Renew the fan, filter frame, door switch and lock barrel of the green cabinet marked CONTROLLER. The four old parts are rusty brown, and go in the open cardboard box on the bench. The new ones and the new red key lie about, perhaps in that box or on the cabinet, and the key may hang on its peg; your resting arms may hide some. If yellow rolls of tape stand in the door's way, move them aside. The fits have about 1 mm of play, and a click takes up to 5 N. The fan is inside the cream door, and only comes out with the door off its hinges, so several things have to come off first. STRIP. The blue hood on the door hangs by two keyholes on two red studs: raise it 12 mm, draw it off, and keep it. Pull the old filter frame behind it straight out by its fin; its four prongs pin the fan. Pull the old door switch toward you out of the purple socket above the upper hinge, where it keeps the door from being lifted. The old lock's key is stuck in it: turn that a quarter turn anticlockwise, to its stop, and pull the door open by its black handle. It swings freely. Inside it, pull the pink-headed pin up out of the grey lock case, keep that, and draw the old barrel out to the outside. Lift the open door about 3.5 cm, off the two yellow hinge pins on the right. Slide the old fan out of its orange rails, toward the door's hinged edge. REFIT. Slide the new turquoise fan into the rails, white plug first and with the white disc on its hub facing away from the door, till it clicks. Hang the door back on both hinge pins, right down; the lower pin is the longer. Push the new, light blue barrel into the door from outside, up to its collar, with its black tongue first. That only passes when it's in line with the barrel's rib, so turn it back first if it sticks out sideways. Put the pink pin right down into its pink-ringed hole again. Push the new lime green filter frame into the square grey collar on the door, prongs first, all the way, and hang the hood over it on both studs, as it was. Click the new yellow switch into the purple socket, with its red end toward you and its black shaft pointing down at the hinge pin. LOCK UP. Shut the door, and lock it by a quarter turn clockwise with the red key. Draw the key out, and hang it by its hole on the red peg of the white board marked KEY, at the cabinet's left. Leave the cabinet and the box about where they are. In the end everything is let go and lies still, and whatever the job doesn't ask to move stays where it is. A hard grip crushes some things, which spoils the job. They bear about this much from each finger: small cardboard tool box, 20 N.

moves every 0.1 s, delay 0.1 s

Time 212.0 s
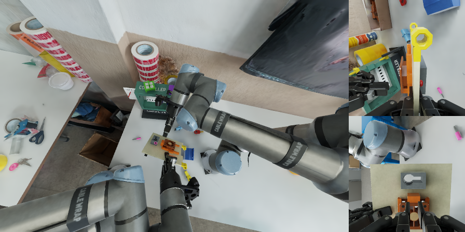C567 R494631274471565430514575564016 L497633252488569571470566431007

hold
R498504498500500500517
R495508495500499500517
R492512491500499499517
R491515488500499499517
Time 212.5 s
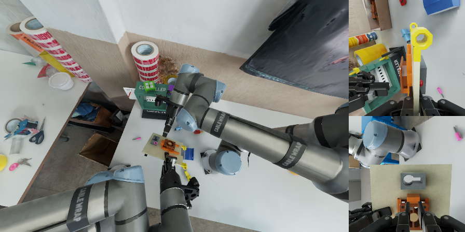C567 R494632273471565430514575565024 L497633252488569571470566431007

R491514487500500499509
R491514487
R492514487
R493513487
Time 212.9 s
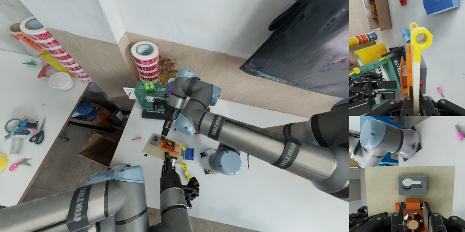C567 R491635271472566430514575565033 L497633252488569571470566431007

R494511488
R496509490
R497507492
R500505494
